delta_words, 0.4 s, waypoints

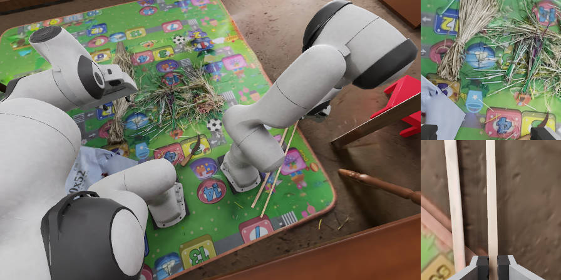R 512 829 468, -3 100 -1, 89 2 -46, 7. L -363 526 360, 0 100 4, 91 -2 41, 78. Camera 860, 0 93 37, 100 0 0

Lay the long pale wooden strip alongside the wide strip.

R left 12 down 2 near 23 tipaway 1 ccw 1 tipright 2 close 7
